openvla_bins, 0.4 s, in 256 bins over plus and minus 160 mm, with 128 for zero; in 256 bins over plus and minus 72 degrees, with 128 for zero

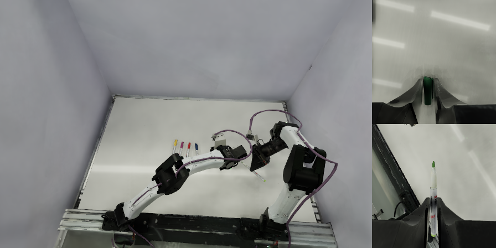R 313 206 926, -69 55 47, 53 -7 85, 9. L 160 187 1030, -12 -9 99, 98 -16 10, 13. Camera 978, -1 -57 -82

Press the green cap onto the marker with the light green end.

56 107 143 127 132 127 0 113 93 108 138 139 105 0
